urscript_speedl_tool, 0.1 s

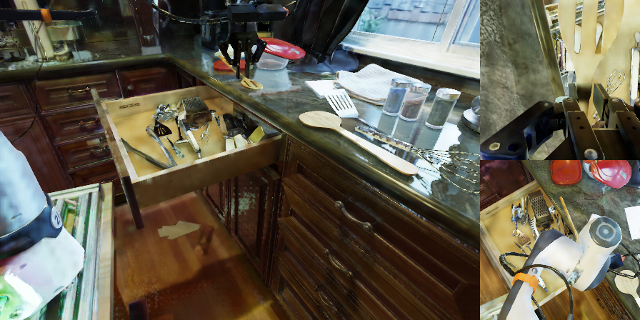R 7 209 762, 0 100 2, -95 1 -31, 19. Camera 293, 0 55 83, 100 0 0

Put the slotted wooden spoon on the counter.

speedl(in_tool([-0.029, -0.247, -0.001, -0.01, 0.00, -0.20]), a=5)
rq_move(254)
